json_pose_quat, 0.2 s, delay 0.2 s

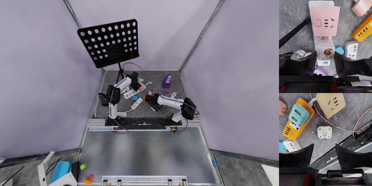R 147 -114 77, 22 -24 -94, -74 -67 0, 84. L 378 90 89, 18 -30 -94, -84 -54 1, 58. Camera -151 35 941, 48 0 -88, 0 -100 -1
{"right": {"position": [0.147, -0.114, 0.077], "rotation": [0.066, 0.901, -0.401, 0.153], "gripper": 0.084}, "left": {"position": [0.378, 0.090, 0.089], "rotation": [0.091, 0.864, -0.470, 0.154], "gripper": 0.058}}

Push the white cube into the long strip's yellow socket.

{"right": {"rotation": [0.066, 0.901, -0.401, 0.152], "gripper": 0.085}, "left": {"position": [0.377, 0.091, 0.076], "rotation": [0.091, 0.864, -0.470, 0.153], "gripper": 0.044}}
